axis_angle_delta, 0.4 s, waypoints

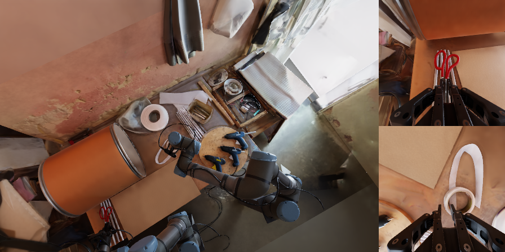R 602 171 61, -1 0 -100, 79 61 0, 28. L 279 764 59, 61 3 -79, 5 -100 0, 15. Camera 345 183 1400, 27 -10 -96, -34 -94 0

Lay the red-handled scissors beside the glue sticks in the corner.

right position: 0.0 0.0 0.0; rotation: -0.74 0.07 -0.67 0.1; gripper: 2.7
left position: 0.7 7.4 -1.9; rotation: 0.02 0.00 1.00 12.9; gripper: 0.0
